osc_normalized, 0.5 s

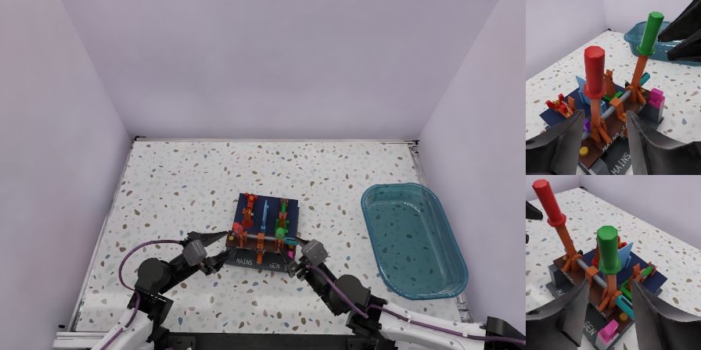R 222 -43 224, 79 61 4, 59 -79 17, 43. L 233 115 212, 56 -82 10, -81 -57 -12, 44. Camera -94 14 996, 56 1 -83, 1 -100 -1

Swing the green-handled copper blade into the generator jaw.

[-0.001, -0.003, 0.001, 0.011, 0.003, 0.003, -0.02, 0.005, -0.001, 0.000, -0.005, 0.000, 0.005, -0.04]
